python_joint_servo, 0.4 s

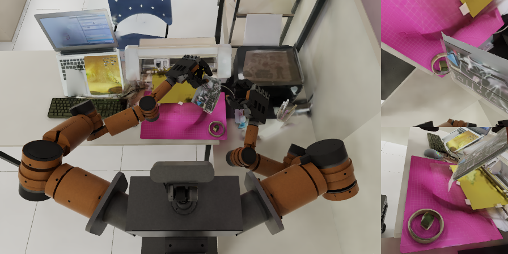R joints 127 -89 -133 -95 112 -86 -68, 456 -214 325, 41 78 -48, -75 59 30, 64, tips -95 -71 152, -113 -137 154, -89 -156 152, -37 -91 43, -19 -109 34. L joints -141 -85 -42 64 -124 22 -130, 520 -102 339, -36 -68 -64, 93 -23 -29, 0, tips -100 89 132, -88 100 134, -43 77 102, -37 90 44, -18 109 35. Camera -223 -21 1391, 43 0 -90, -1 -100 -1
right.servo_j([2.208, -1.548, -2.313, -1.663, 1.962, -1.506, -1.185])
right.gripper.move(0.064)
right.move_thumb(-0.095, -0.071, 0.152)
right.move_index(-0.113, -0.137, 0.154)
right.move_middle(-0.089, -0.156, 0.152)
right.move_ring(-0.037, -0.091, 0.043)
right.move_little(-0.019, -0.109, 0.034)
left.servo_j([-2.457, -1.488, -0.736, 1.114, -2.170, 0.383, -2.277])
left.gripper.move(0.000)
left.move_thumb(-0.100, 0.089, 0.132)
left.move_index(-0.088, 0.100, 0.134)
left.move_middle(-0.043, 0.077, 0.102)
left.move_ring(-0.037, 0.090, 0.044)
left.move_little(-0.018, 0.109, 0.035)

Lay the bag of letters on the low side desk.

right.servo_j([2.220, -1.545, -2.340, -1.592, 1.960, -1.482, -1.096])
right.move_thumb(-0.095, -0.070, 0.153)
right.move_index(-0.113, -0.136, 0.154)
right.move_ring(-0.038, -0.091, 0.042)
left.move_thumb(-0.101, 0.089, 0.132)
left.move_index(-0.089, 0.101, 0.134)
left.move_ring(-0.037, 0.090, 0.043)
